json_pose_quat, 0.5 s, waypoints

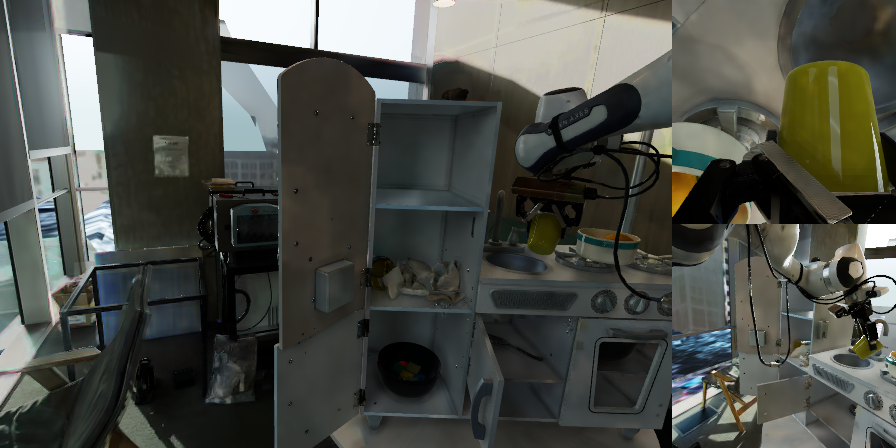R 605 -342 82, 17 -32 -93, 91 41 2, 72. Camera 37 502 293, 88 -41 -23, -42 -91 3
{"arm": {"position": [0.605, -0.342, 0.082], "rotation": [0.161, 0.536, 0.824, -0.091], "gripper": 0.072}}

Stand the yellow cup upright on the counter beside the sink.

{"arm": {"position": [0.547, -0.340, 0.080], "rotation": [0.313, 0.533, 0.755, -0.216], "gripper": 0.032}}
